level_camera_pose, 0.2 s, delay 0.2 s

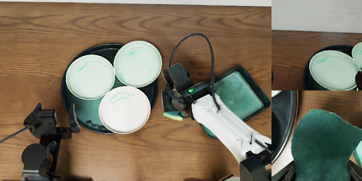R 139 817 269, -2 96 29, 99 -2 13, 53. L -231 726 218, 1 14 99, 100 -2 -1, 95. Camera 901, 1 94 35, 100 -1 0
R535704317498596529599498513053 L442682304501514599600498499095

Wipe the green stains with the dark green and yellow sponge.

R519702318493595530597499526012 L442681304
